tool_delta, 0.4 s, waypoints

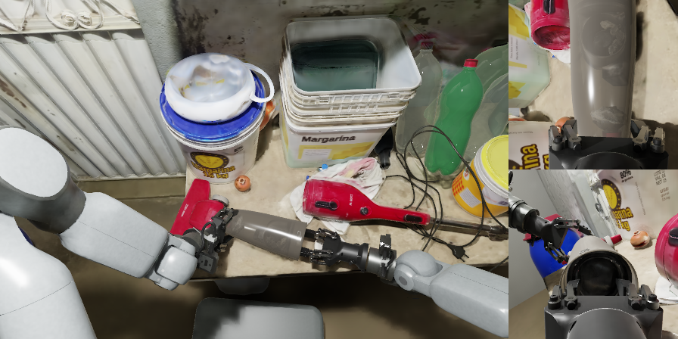R 110 870 253, -93 22 31, 37 37 85, 55. L -52 877 303, 43 71 55, -21 67 -71, 75. Camera 925, 0 88 48, 100 0 0

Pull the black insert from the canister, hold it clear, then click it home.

R499500492500500500534 L498501500500499500459
